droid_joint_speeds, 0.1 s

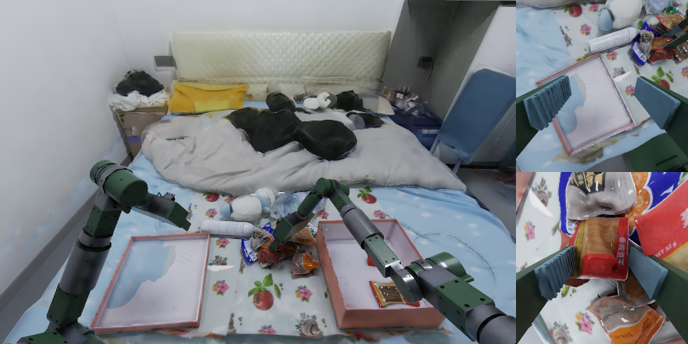R joints 153 -94 -110 -24 43 86 -34, 690 -85 53, -7 44 -89, 68 -63 -37, 63. L joints -120 -94 119 -116 -9 118 -12, 623 229 253, 39 -17 -90, -40 -92 0, 77. Torso joints 505. Base. Camera 136 -3 786, 80 -1 -59, -2 -100 0

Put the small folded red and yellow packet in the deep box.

[-0.01, 0.01, 0.01, -0.05, 0.01, 0.03, 0.02, 0.32, 0.00, 0.00, 0.00, 0.00, 0.00, 0.00, 0.00, 0.11, 0.000, 0.000, 0.000, 0.00]
